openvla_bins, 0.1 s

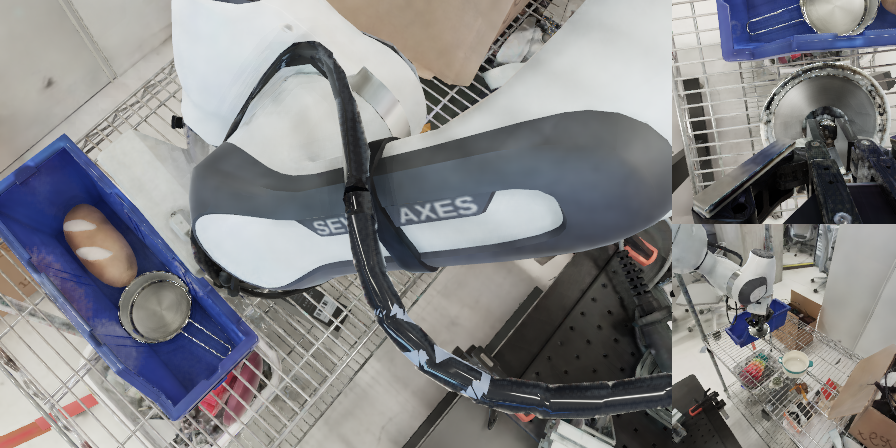R -111 4 620, -16 45 88, -68 -70 24, 16. Camera 748, 0 -35 -94

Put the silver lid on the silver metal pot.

121 130 127 128 128 128 0
